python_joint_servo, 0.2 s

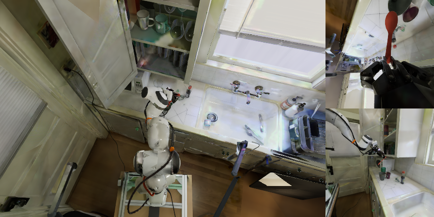R joints 19 -7 -21 -124 -60 128 99, 594 -152 344, 34 -66 -68, 91 41 6, 22. Camera -95 -33 1493, 45 -1 -89, 0 -100 1
arm.servo_j([0.330, -0.114, -0.361, -2.166, -1.040, 2.240, 1.730])
arm.gripper.move(0.022)

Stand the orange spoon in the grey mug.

arm.servo_j([0.373, 0.075, -0.273, -2.168, -1.389, 2.142, 2.118])
arm.gripper.move(0.000)
